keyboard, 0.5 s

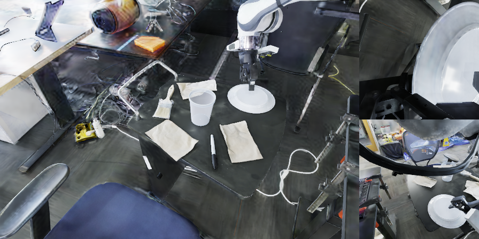R 290 596 789, 4 83 -56, 4 -56 -83, 88. Camera 599, 0 70 72, 100 0 0

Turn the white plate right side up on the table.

> f2 s2 x4
